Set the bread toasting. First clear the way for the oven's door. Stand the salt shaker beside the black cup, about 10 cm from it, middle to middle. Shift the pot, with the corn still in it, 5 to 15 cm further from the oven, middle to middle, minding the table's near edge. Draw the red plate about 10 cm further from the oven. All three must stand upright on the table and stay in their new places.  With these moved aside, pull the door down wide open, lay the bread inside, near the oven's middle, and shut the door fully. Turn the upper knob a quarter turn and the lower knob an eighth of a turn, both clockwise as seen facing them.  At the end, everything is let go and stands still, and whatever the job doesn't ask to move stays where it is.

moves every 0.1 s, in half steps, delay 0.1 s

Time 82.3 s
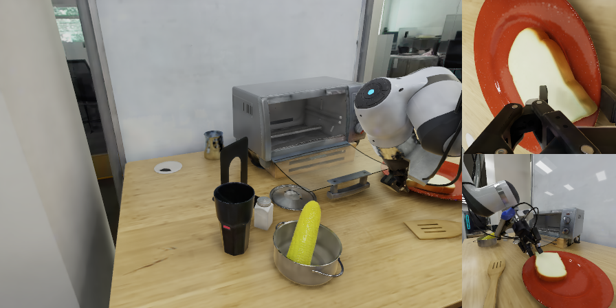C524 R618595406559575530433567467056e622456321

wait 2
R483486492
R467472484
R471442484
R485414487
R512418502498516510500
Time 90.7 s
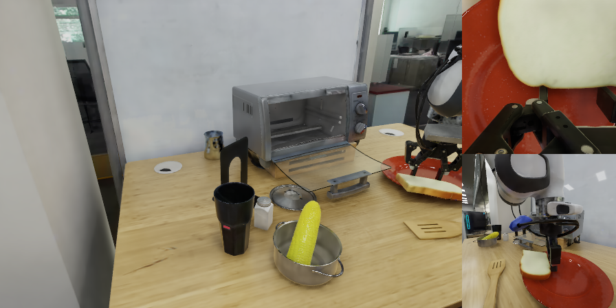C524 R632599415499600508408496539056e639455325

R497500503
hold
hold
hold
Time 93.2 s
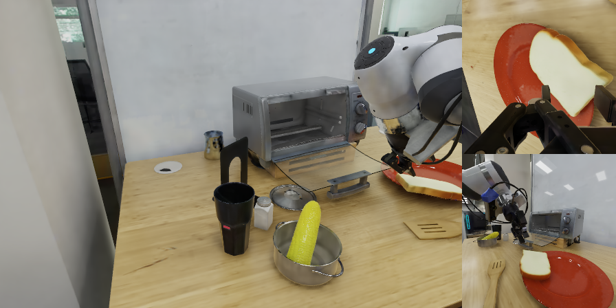C524 R612578394561575525426565484051e629449308

R476494504504478463500
R481508511503484472500
R488514518502490480500
R494518520503492481500
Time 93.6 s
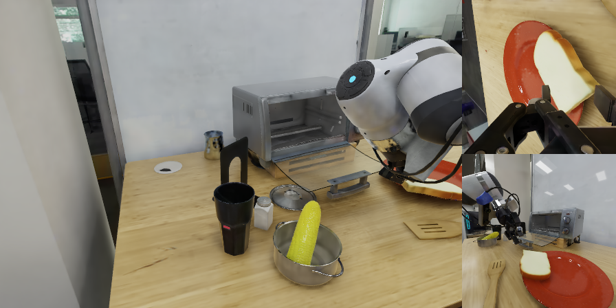C524 R608579390568566532439575476051e624450309

R494518520504492483500
R490516517504494485500
R487514516504494485500
R487510516504494485500
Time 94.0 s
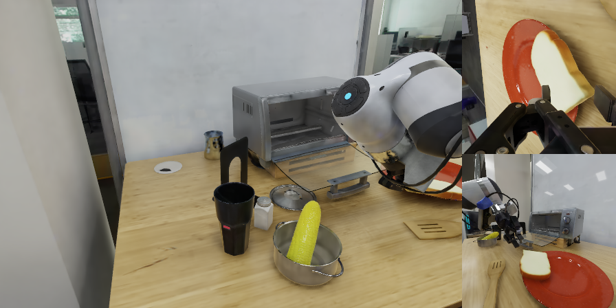C524 R608582390570563534443578474051e621452311

R488510518504494485500
R489506520503496488500
R491502519504496489500
R492498521505498491500
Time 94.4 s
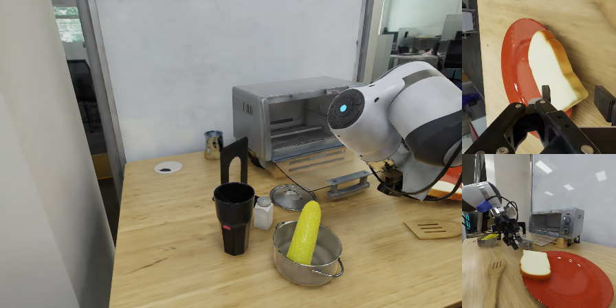C524 R607585389571561536446580473051e619454312

R494496520505498491500
R494494520503498492500
R494494520503498492500
R495496518504498494500
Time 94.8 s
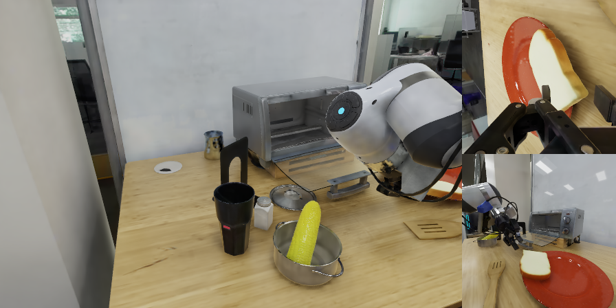C524 R607584390572559537447581474051e618454313

R497500512
R499502507
hold
hold
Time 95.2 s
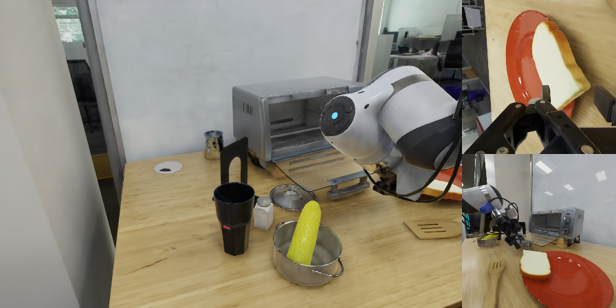C524 R606584392573557538449582474051e616455314

hold
R504498498
hold
hold
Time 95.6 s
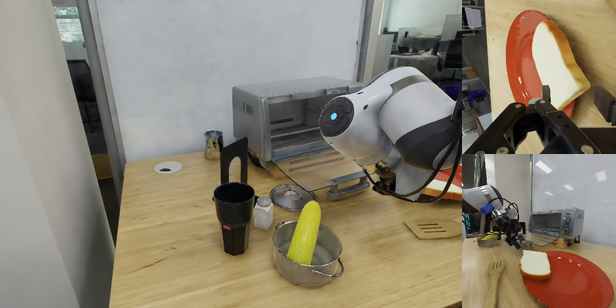C524 R606585392573557538449582474051e616456314

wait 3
R507514501
R513528505
R518544507
R520558506
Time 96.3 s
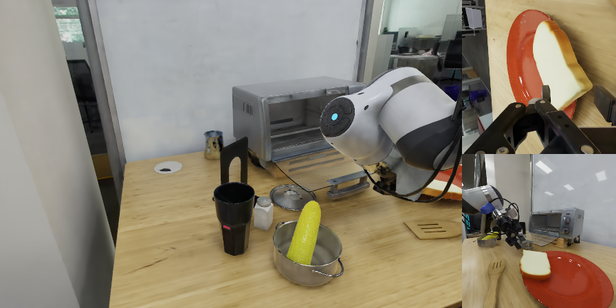C524 R607585393573556538450583475051e616456315

R515554504
R518544507
R522532510
R523524514
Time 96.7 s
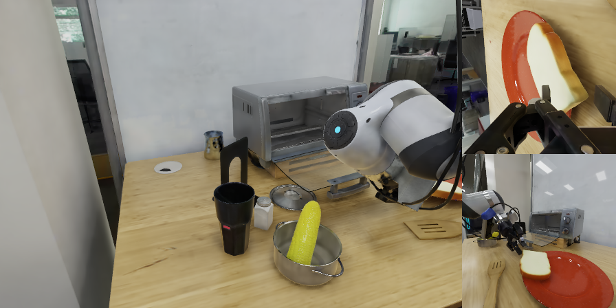C524 R610590394574556538450583475051e615458318

R517518510
R517518508
R516518506
R518520505
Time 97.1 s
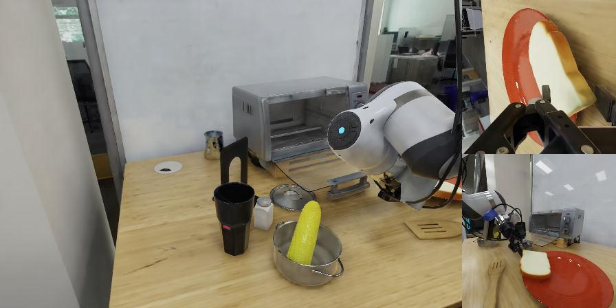C524 R612591395574556538450583475051e615458319

R520520506
R519520505
R514520503
R509518500
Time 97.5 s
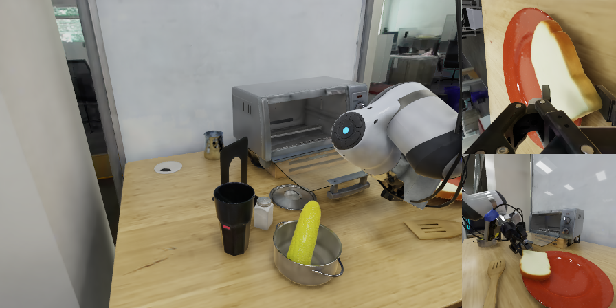C524 R615591397574556538450583475051e616458319

R504518498
R504516498
R504516498
R504514498
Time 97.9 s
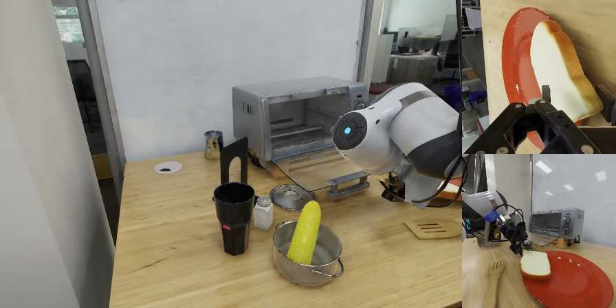C524 R615592397573556538449583475051e616458320

R502508499
hold
hold
R496498500
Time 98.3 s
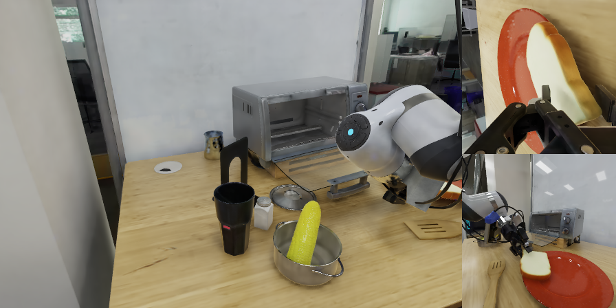C524 R616594397573557537449582474051e616459320

R497498499
hold
hold
hold
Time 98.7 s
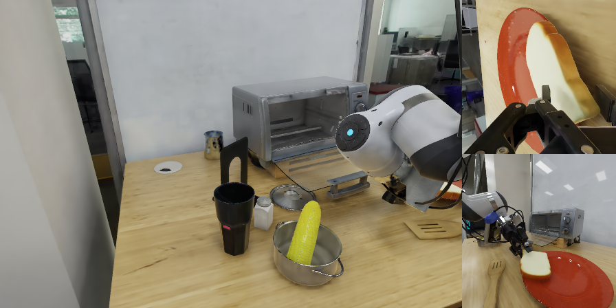C524 R615594397573557538449582474051e615459320

hold
R503482501503500492488
R505466502508500483488
R506452504511500476479
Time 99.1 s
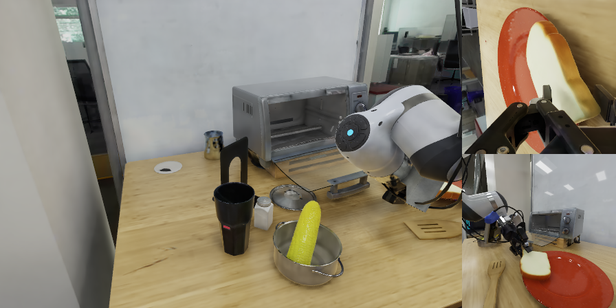C524 R616593397574556538450583475039e615459319

R504442505514500472489
R501454506510502478490
R499470507507502486500
R500482509503502492472
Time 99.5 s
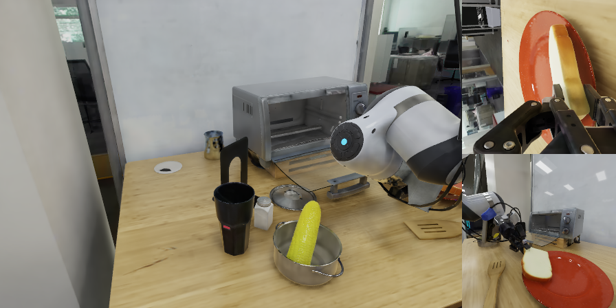C524 R616587396578546541459589479028e614459318

R500488511502502495472
R500490511502502495473
R500490509502502495483
R499494507500502496491
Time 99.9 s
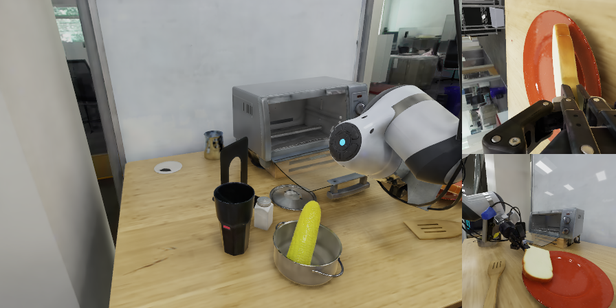C524 R617586397579545541460589480010e613459318

R497498503500500496491
R496500502499500498491
hold
hold
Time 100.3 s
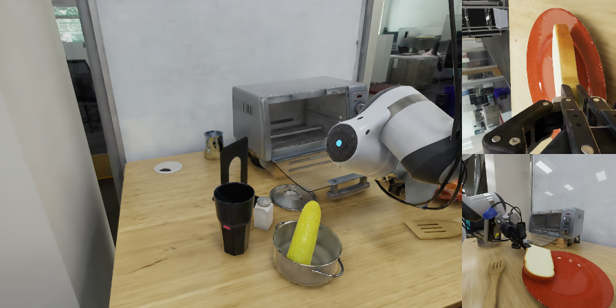C524 R617586398580544541461590481010e613459318

hold
hold
R498462496503498492491
R497426499506496484491
R473412503508482483491
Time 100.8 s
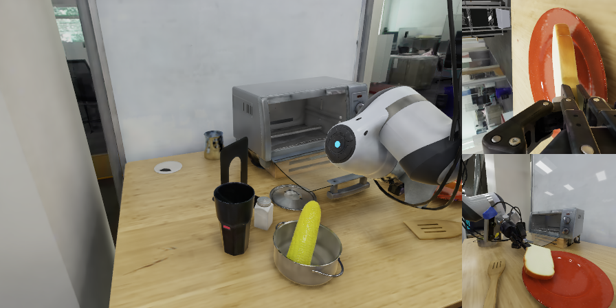C524 R617584398581541541463591482010e612459318

R450410506508468488491
R436430508506456493491
R434448505502450495491
R439464500501448497491
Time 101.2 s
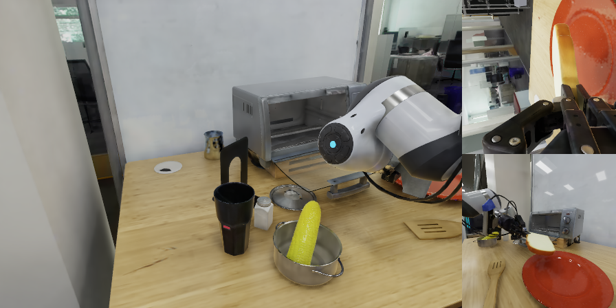C524 R608573400577533555472594482010e613457314

R438476499497448499491
R436482499496446502491
R436482499496446502491
R436482497494446502491
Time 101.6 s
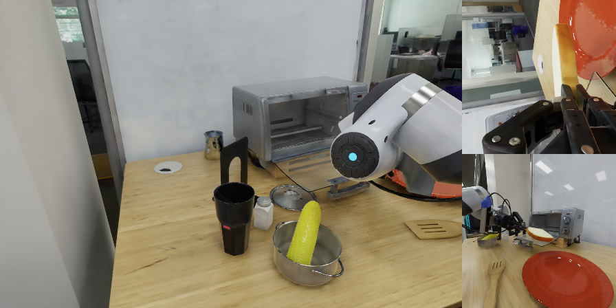C524 R596569403561529574481596478010e615454309

R435482496494446502491
R435482496494446501491
R436482493496446500491
R436484493496446500491
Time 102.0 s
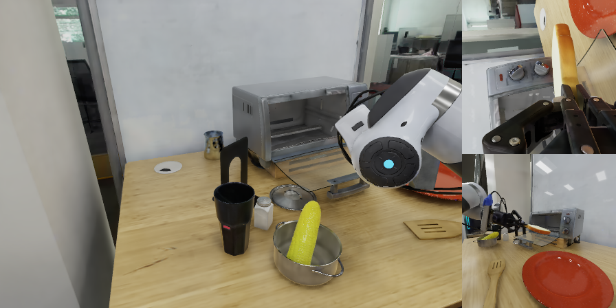C524 R582565406536528589489596475010e619451306

R437486495494446501491
R441492504494448501491
R452496514494452502491
R474502511493466503491
